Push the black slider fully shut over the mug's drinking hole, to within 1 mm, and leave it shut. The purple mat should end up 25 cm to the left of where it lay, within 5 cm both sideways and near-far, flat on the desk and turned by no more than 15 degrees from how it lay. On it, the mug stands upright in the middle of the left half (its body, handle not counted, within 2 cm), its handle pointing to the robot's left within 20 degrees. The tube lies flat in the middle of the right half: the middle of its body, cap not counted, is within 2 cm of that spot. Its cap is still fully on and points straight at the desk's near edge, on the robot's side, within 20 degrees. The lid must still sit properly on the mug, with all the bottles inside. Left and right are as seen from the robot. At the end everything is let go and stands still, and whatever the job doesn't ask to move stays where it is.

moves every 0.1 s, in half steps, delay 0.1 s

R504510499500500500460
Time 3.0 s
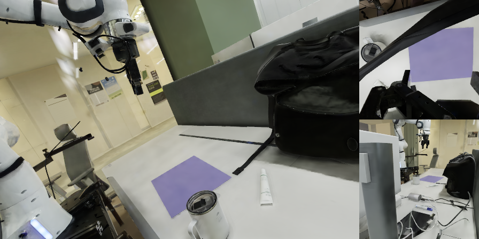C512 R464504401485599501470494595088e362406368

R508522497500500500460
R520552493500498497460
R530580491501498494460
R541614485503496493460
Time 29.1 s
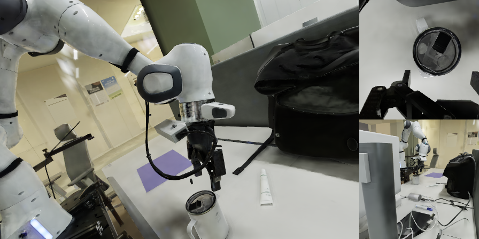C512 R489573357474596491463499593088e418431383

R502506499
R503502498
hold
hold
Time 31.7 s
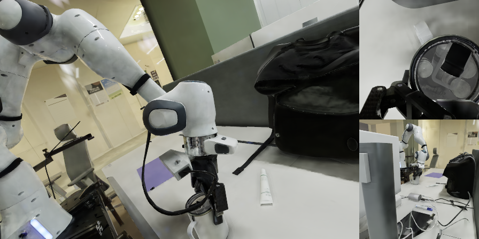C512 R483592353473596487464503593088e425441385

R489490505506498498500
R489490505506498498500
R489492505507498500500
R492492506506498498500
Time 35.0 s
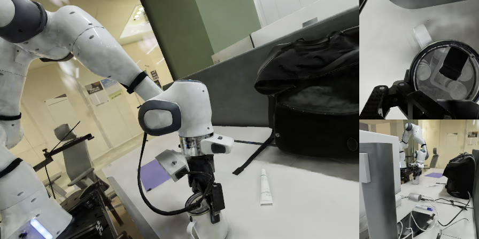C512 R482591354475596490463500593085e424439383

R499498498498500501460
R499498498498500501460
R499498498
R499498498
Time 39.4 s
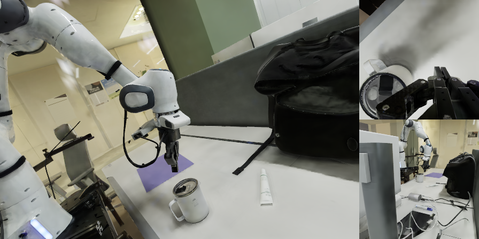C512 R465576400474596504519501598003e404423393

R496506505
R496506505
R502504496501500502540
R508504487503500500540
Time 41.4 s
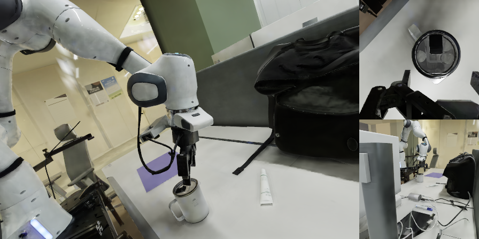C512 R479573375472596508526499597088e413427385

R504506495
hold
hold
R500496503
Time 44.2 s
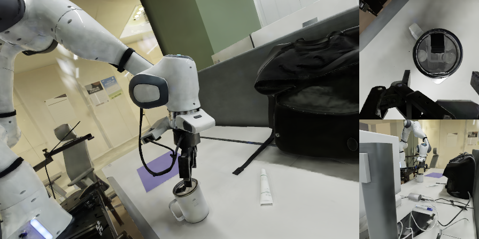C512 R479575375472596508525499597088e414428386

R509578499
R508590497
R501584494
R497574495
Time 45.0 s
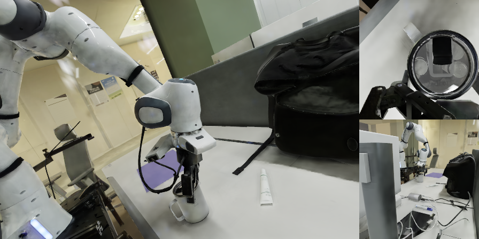C512 R475589376473596506526501597088e419434389

R477516502
R478512504
R485508503
R494504502
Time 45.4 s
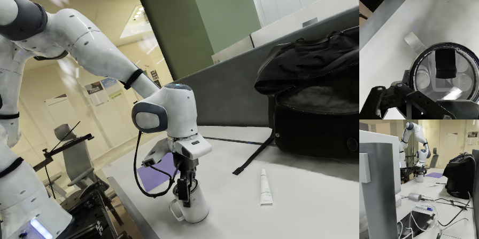C512 R471591377472596506526501597088e419434389

hold
hold
hold
hold
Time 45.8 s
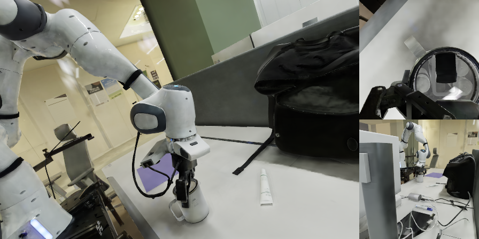C512 R471591377472596506526501597088e419434389

hold
hold
hold
hold
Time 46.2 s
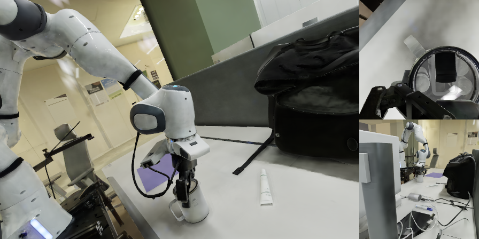C512 R471591377473596506526501597088e419434389

hold
hold
hold
hold
hold
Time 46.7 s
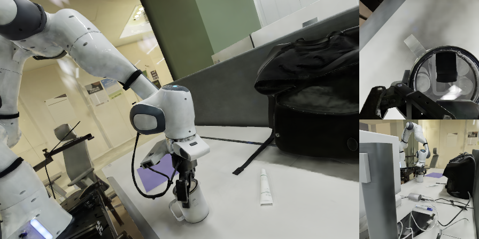C512 R471591377474596506526501596088e419434389

hold
hold
R500500500500500500460
R500500500500500500460
R500500500500500500460
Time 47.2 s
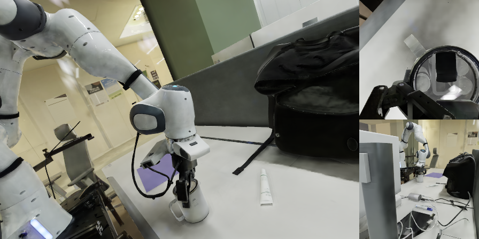C512 R471591377474596507526501597085e419434389

R500500500500500500460
R500500500500500500460
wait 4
R500492500
R500484500
R500466500
R500446500
R500438500
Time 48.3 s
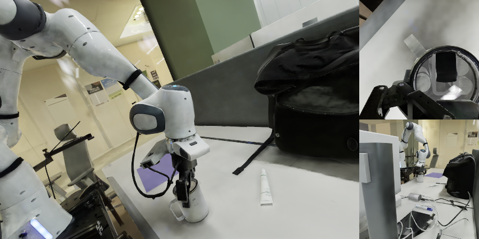C512 R471591377474596507526500596085e419433388

R496436498
R493450497
R490464497
R490474497
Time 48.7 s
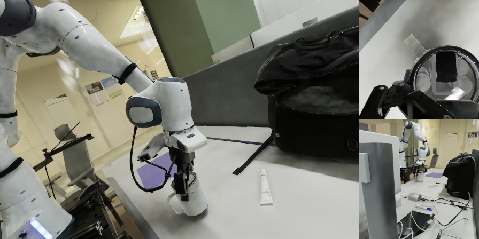C512 R472585377476597508526498596085e416430387

R490480497496498505490
R492482496496498505490
R496484498
R500486500
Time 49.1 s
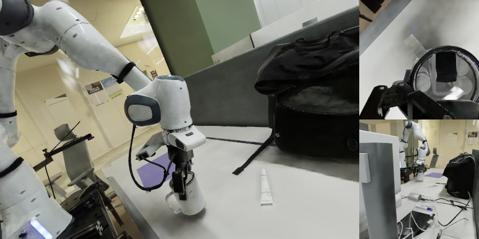C512 R471583377474596507525500597085e414429387

R500492500
hold
hold
hold
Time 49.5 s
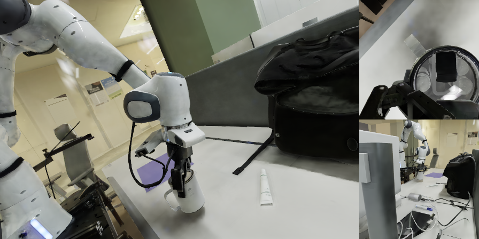C512 R471582377473596507525500597085e414428387

hold
hold
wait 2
R500500507500504500490
R496496515
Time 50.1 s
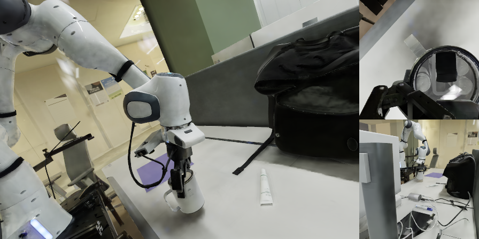C512 R471582377473596507526500597085e413428387

R489488540502512499490
R478480562502520499490
R466472596502530499490
R457468625503538498490
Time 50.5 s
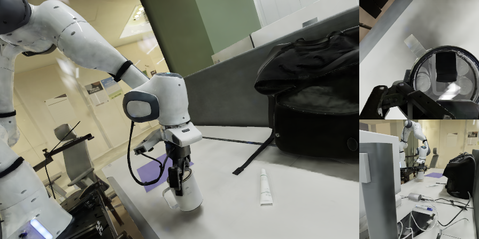C512 R469581381473596507531502595085e412427389

R449472645504544495490
R446480652503546493490
R444488648503548493490
R445494646501550494490
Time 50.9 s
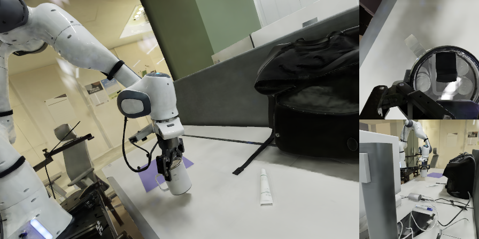C512 R461578404476596513552502585085e404423393

R447496642501552494490
R448496641501552494490
R450496639502552496490
R450496639503552498490
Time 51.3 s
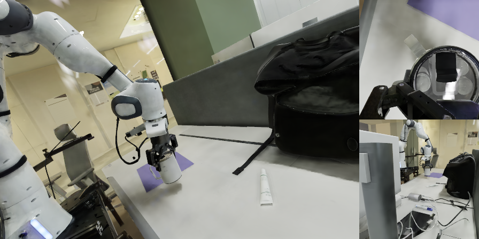C512 R454578423479596517569502572085e399421398

R452496638502552496490
R453496637502552496490
R453498637502552496490
R454498639502552496490
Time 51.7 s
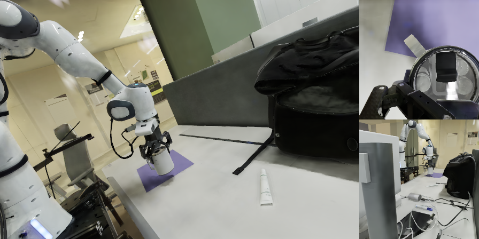C512 R444578447485596522586502551085e393421405

R457500642502552496490
R461502644502554496490
R463506647500554497490
R466514648500554497490
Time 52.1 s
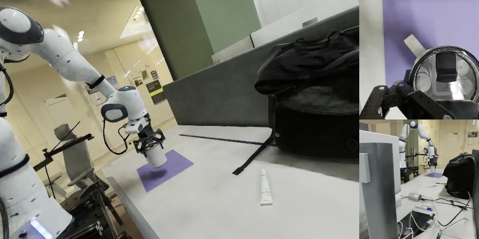C512 R436576465490596525595501532085e387422410

R466518648500554497490
R467522649499554496490
R469524643499550496490
R478526637499548496490
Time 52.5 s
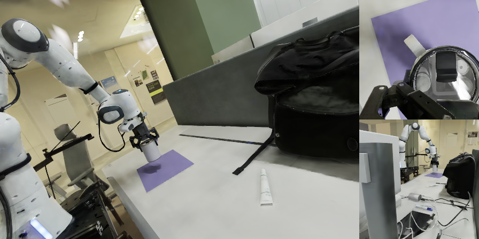C512 R426575489497596527600502504085e380426420

R492550602501536494490
R507574571501526494490
R521586536500516493490
R530588518499512496490
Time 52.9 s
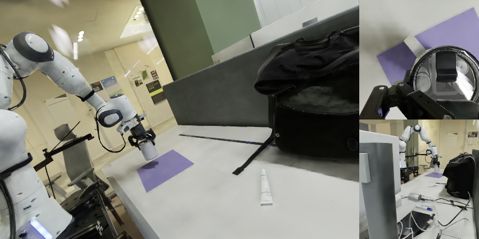C512 R421580501501596526600502491085e376432428

R527572513502508496490
R522554514503506498490
R519538516505504497490
R516530516505502497490
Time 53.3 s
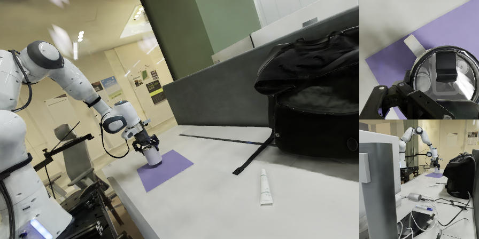C512 R423588501502597525599501487085e378438433

R513522515505500497490
R511518512
R513516511
R511514509504500495490
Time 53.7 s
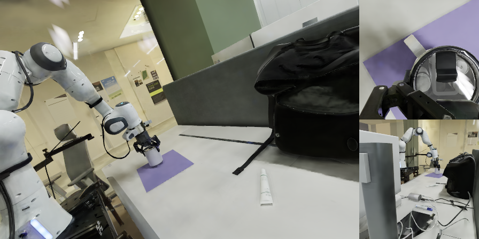C512 R423590502502597525599502487085e379439433

R513514508
R513514508
R509514506
R508512504
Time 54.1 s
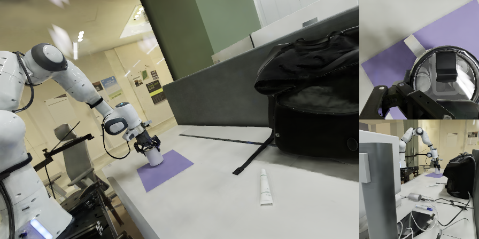C512 R424590503503596526599500487085e380440434

R505508504
R504504502
R500502500
R499502498
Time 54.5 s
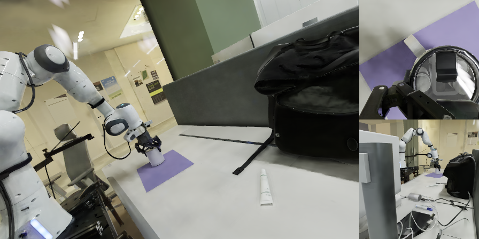C512 R424591503504596527599500487085e380441434

R498502497
R498502497
R498502497
R498502497
R498502497
R498502497
R498502497
R498502497
R498502497
R498502497
R498502497
R498502497
R498502497
R498502497500500500514
R498502497
R499502496
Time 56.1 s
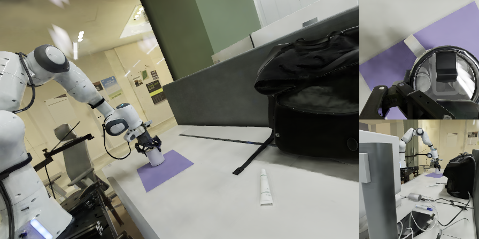C512 R424591503504596527599499487087e380441434

R498502497
hold
hold
R501496502
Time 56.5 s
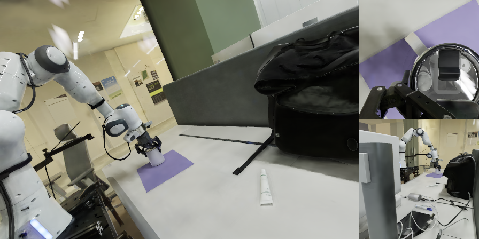C512 R424592503504596527599499487088e380441435

R501496502
R501496502
R501496502
R499492491
R498488480
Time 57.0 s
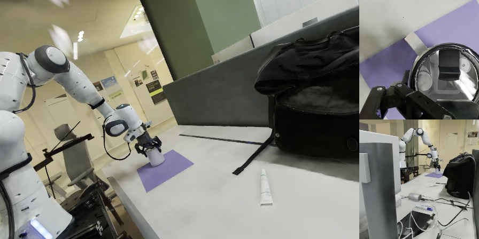C512 R424592503504596527599499487088e381441434

R496480464
R493472446
R490454438
R487436438
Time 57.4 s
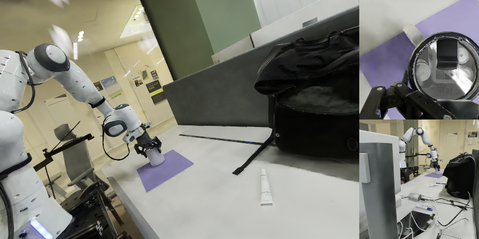C512 R424591499504596527599499487088e382439432

R488402435
R485372432
R513382409491502504500
R534402387484504509500
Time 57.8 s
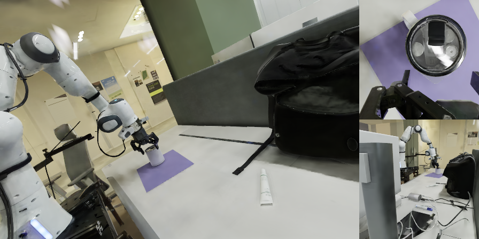C512 R426578490506596527599497488088e380429424

R559438369475510510500
R577468361471512511500
R587488364468514511500
R592498370470514509500
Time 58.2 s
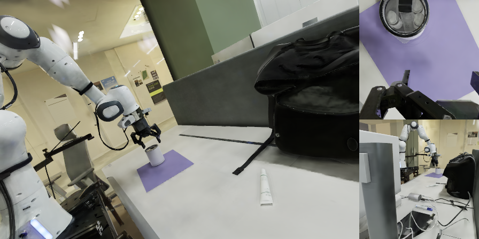C512 R439570472503599516599499485088e378421415

R592504377473514507500
R596506384476514507500
R603512387479514505462
R610518386482512506462
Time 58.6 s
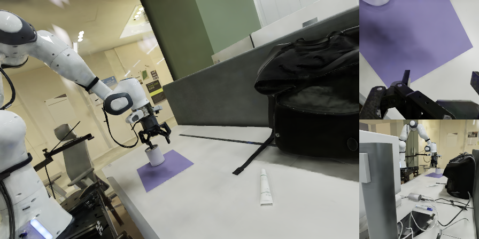C512 R451570455501600507598500480087e381421413

R615524386485510503465
R616530384488508504475
R616532384491508504485
R616532384492508503495
